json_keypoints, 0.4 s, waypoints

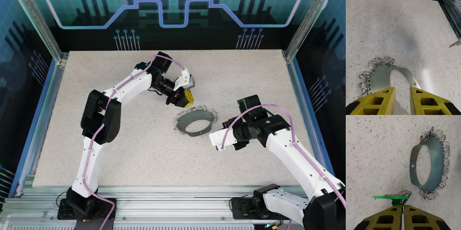R 228 -178 144, 30 40 -87, 83 34 44, 3. L 377 -66 139, -23 -82 -52, -97 12 23, 16. Camera -159 -2 953, 50 1 -86, 0 -100 -1
{"right": {"points": [192.5, -226.0, 247.9, 218.6, -181.7, 138.9, 237.9, -173.8, 149.2]}, "left": {"points": [403.8, 32.4, 201.6, 359.2, -63.8, 142.7, 394.1, -68.2, 134.5]}}

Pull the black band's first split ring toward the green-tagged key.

{"right": {"points": [165.4, -222.5, 239.6, 211.0, -211.2, 128.7, 225.3, -200.4, 137.5]}, "left": {"points": [411.4, -17.3, 169.6, 367.0, -95.8, 88.5, 401.7, -105.6, 87.0]}}
